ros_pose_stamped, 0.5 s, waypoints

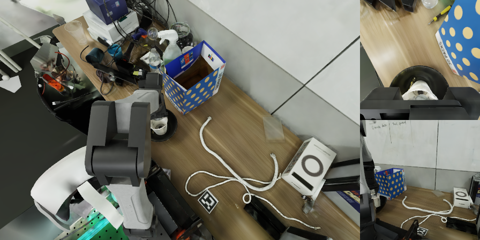R 258 301 112, 16 33 -93, 89 -45 -1, 26. Camera 136 2 784, 26 32 -91, 77 -63 0
pose: {position: {x: 0.2576, y: 0.3013, z: 0.1119}, orientation: {x: -0.838, y: -0.514, z: -0.155, w: 0.099}}
gripper: {position: 0.0261}

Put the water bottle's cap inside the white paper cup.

pose: {position: {x: 0.2514, y: 0.2961, z: 0.0833}, orientation: {x: -0.840, y: -0.514, z: -0.147, w: 0.094}}
gripper: {position: 0.0000}
